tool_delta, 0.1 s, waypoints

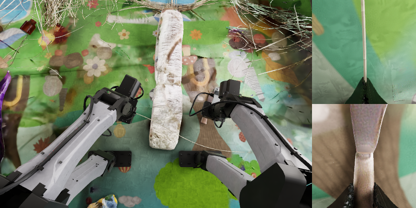R 256 616 65, 0 100 0, 94 0 -33, 21. L -114 576 69, 0 100 1, 30 0 95, 1. Camera 635, 1 98 18, 100 -1 0

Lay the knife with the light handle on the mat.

R497499463500500500479 L504506500500500501499
